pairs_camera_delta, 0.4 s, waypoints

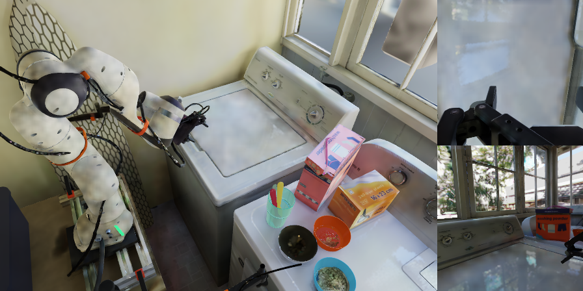R -79 -53 1259, 58 32 75, -66 72 20, 88. Camera 899, 0 -72 -70

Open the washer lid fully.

position x=+3 y=+5 z=+8 rotation rx=+0.0 ry=-0.1 rz=+0.2 grip=+1
